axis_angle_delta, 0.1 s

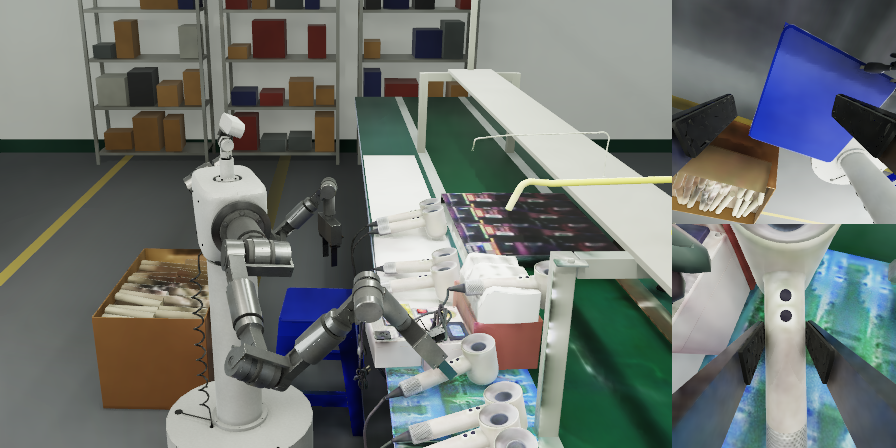R 334 -847 56, 63 -1 -77, 0 -100 1, 38. L 477 431 -194, 2 1 -100, 1 -100 -1, 94. Base. Camera -383 -2151 947, 30 89 -34, 95 -32 0

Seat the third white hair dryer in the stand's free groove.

right gripper: 0.0
left position: 0.0 0.0 0.0; rotation: -0.53 -0.40 0.75 0.1
base: 0.0 0.0 0.0
